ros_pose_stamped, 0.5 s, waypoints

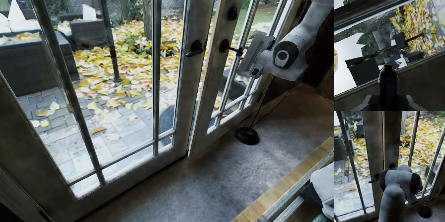R 592 -279 145, 99 13 1, -4 39 -92, 17. Camera 69 495 442, 65 -44 -62, -54 -84 3
pose: {position: {x: 0.5923, y: -0.2795, z: 0.1449}, orientation: {x: -0.427, y: 0.559, z: -0.354, w: 0.617}}
gripper: {position: 0.0173}

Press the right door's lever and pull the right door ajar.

pose: {position: {x: 0.5829, y: -0.2856, z: 0.1722}, orientation: {x: -0.543, y: 0.448, z: -0.480, w: 0.523}}
gripper: {position: 0.0000}
